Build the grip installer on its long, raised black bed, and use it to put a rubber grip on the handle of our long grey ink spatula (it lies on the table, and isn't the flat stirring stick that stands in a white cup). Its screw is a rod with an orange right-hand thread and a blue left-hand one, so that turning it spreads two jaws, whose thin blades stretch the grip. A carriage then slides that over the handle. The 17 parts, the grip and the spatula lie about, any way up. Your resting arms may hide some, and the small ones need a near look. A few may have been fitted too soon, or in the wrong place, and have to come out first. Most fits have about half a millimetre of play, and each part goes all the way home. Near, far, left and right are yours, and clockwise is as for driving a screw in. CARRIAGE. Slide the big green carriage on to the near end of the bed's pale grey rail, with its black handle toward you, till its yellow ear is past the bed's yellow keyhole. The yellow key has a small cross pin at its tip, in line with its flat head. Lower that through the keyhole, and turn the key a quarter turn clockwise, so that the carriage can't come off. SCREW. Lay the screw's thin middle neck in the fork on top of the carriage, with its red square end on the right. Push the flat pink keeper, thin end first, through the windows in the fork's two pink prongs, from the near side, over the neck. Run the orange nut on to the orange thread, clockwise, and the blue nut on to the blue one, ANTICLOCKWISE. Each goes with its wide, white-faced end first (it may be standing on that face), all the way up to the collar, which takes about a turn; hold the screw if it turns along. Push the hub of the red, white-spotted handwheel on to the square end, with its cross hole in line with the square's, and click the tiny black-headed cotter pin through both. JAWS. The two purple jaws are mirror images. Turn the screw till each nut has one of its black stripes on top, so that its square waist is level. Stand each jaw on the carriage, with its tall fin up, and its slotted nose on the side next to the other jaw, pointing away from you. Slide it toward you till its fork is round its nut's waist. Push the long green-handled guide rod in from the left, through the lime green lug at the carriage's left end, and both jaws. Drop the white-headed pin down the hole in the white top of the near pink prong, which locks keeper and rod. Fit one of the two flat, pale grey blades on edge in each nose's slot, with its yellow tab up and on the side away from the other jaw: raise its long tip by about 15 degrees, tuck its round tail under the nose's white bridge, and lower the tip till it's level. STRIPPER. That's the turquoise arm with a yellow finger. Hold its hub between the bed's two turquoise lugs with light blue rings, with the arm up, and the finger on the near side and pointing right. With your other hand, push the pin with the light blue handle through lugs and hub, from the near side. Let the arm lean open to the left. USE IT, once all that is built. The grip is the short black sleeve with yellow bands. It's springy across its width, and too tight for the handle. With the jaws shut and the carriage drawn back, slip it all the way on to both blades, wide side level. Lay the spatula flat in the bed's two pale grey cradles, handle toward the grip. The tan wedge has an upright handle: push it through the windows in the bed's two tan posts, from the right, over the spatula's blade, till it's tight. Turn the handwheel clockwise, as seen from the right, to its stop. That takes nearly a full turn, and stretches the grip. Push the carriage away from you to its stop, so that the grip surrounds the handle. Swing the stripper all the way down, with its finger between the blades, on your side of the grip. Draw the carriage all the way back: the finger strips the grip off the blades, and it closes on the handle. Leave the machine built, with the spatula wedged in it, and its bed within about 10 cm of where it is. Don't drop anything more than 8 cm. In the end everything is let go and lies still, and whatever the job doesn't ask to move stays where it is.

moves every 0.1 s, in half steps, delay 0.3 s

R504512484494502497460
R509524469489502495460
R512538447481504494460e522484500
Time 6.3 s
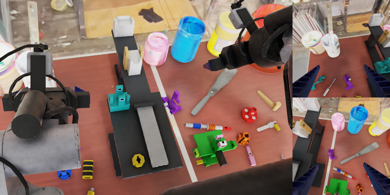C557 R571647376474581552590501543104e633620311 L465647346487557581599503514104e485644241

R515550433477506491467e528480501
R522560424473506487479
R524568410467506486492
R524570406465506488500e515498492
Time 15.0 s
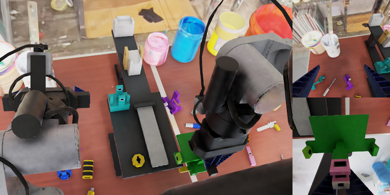C557 R560661305504599486597500524016e618589334 L465647346487557581599503514104e485644241

R483498486
R485498488
R479500486
R476500481
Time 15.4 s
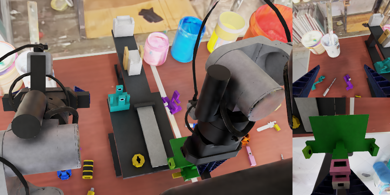C557 R555661302504599486597500524016e612588335 L465647346487557581599503514104e485644241

R478500481
R478500483e472492503
R477500485e472490503
R479498486
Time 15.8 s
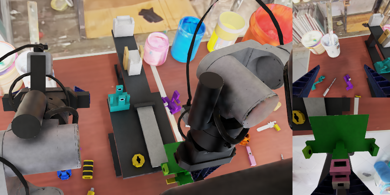C557 R551661298504599486597500524016e606589336 L465647346487557581599503514104e485644241

R483498486
R485502488
R487506491
R487508491500502500490
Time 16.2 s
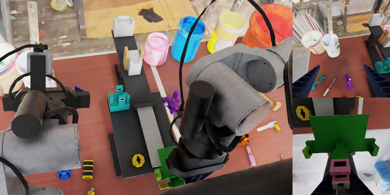C557 R547661295504599487597500524016e601588336 L465647346487557581599503514104e485644241

R487508491
R489506493
R491506493
R490506495
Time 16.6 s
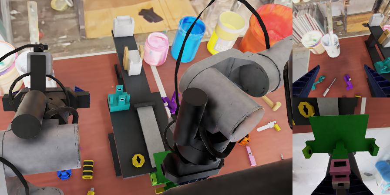C557 R545662293504599486597499523016e598589335 L465647346487557581599503514104e485644241

R490504495
R490504495
R490504495
R492504495
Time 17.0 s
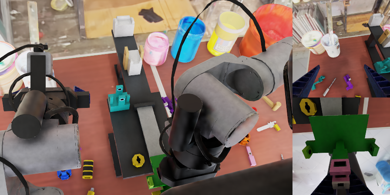C557 R543663291504599486597499523016e595590335 L465647346487557581599503514104e485644241

R492504495
R492504495
R492504495
R492504495
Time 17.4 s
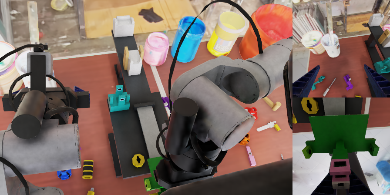C557 R542664290504599486597499523016e594591335 L465647346487557581599503514104e485644241

R490504495
R490504495
R492502495
R496500498
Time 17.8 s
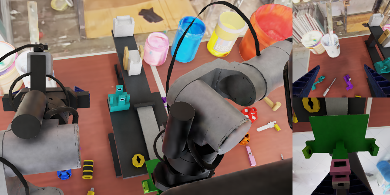C557 R540665289504599486597499523016e592592334 L465647346487557581599503514104e485644241

hold
hold
hold
R498502504502502502490
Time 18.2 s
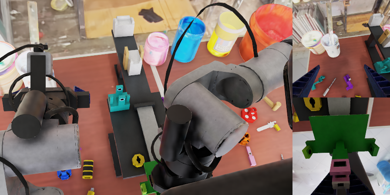C557 R539665288504599486597499523016e591592334 L465647346487557581599503514104e485644241

R497506508
R499506506
R499506506
R499504510
R499502512
R497500510
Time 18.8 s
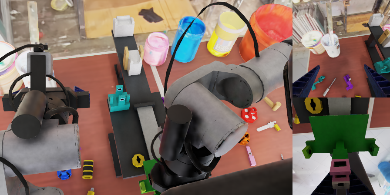C557 R539666289503599487597500523016e591592334 L465647346487557581599503514104e485644241

R497500510
R497500510
R497498512
R497498512
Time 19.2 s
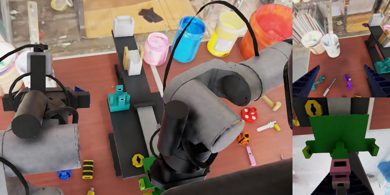C557 R539667291503599487597500523016e592592334 L465647346487557581599503514104e485644241

R497498512
R497498512
R497498512
R497498512
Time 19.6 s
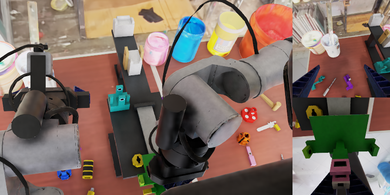C557 R538667293503599487597500523016e592592334 L465647346487557581599503514104e485644241

R497498512
R497500512
R497500512
R497498512
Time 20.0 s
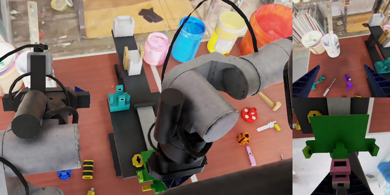C557 R538667295503599487597500523016e593592334 L465647346487557581599503514104e485644241

R494498513
R497498510
R497498508
R497498510
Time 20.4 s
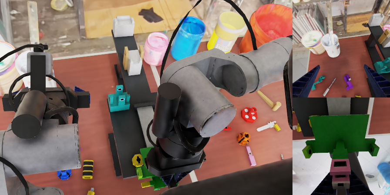C557 R537667297503599487597500523016e593591334 L465647346487557581599503514104e485644241

R497498510
R497498510
R497498510
R497498510
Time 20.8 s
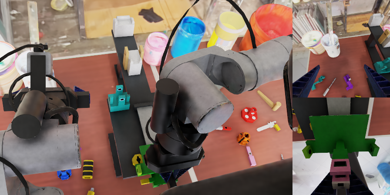C557 R537667299503599487597500523016e593591334 L465647346487557581599503514104e485644241

R497498510
R497498510
R497498510
R497498506
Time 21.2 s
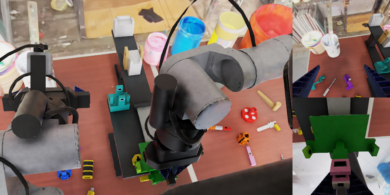C557 R536667301503599487597500523016e593591334 L465647346487557581599503514104e485644241

R498498504
hold
hold
hold
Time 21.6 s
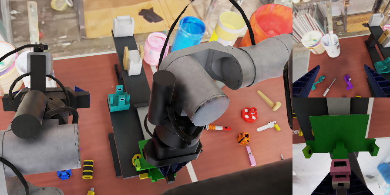C557 R536667302503599487597500523016e593591335 L465647346487557581599503514104e485644241

R497498508
R496498514
R493500525
R493500531
R490500539
R489498543
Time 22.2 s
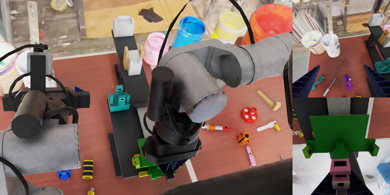C557 R536667304503599487597500523016e593591335 L465647346487557581599503514104e485644241

R489498545
R489500543
R489500543
R489500543
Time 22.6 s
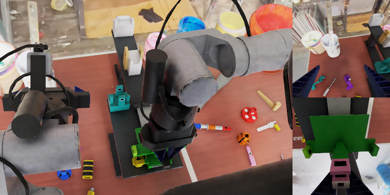C557 R534667311503599487597500523016e593590335 L465647346487557581599503514104e485644241

R489500543
R489500543
R492500539
R492498535
